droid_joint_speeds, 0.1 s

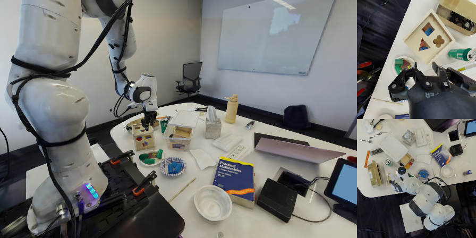R joints 17 24 11 -140 17 167 78, 429 246 172, -1 17 -98, 93 36 6, 54. Camera 0 -485 631, 62 65 -44, 72 -70 -2

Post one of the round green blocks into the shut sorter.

[1.21, 0.15, -1.19, 0.01, -0.10, -0.14, 1.74, 0.38]
